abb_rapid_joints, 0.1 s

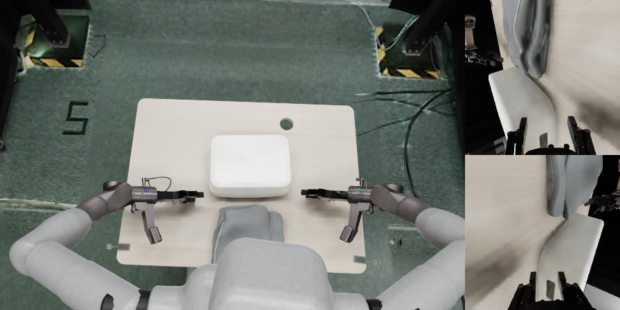R joints 58 55 -115 -68 -65 -26 -44, 362 -190 51, 16 84 -51, -1 52 85, 31. L joints -42 57 93 -70 71 -32 40, 337 177 49, 14 -86 -49, -2 49 -87, 60. Camera 33 49 1286, 35 1 -94, 4 -100 0
T_ROB_R: MoveAbsJ [58.3,54.9,-115.2,-67.8,-64.9,-26.3,-43.6], vmax, fine, tool0;
T_ROB_R: g_MoveTo 31.3;
T_ROB_L: MoveAbsJ [-41.9,57.0,93.0,-69.9,71.3,-31.9,40.4], vmax, fine, tool0;
T_ROB_L: g_MoveTo 59.7;

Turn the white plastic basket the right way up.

T_ROB_R: MoveAbsJ [56.5,49.4,-111.8,-58.9,-64.5,-28.6,-46.5], vmax, fine, tool0;
T_ROB_R: g_MoveTo 32.4;
T_ROB_L: MoveAbsJ [-43.7,51.6,92.2,-61.0,71.1,-34.6,43.5], vmax, fine, tool0;
T_ROB_L: g_MoveTo 59.6;
